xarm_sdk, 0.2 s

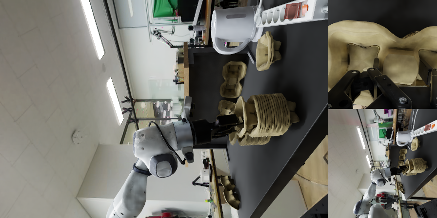R 389 -130 118, 23 -2 -97, -36 -93 -7, 62. Camera -30 -588 298, 73 68 11, 7 9 -99
arm.set_servo_cartesian([389.4, -130.4, 118.0, -176.1, -12.6, -21.9])
arm.set_gripper_position(593)

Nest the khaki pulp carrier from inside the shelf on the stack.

arm.set_servo_cartesian([387.9, -134.3, 98.8, -176.2, -12.4, -21.8])
arm.set_gripper_position(215)
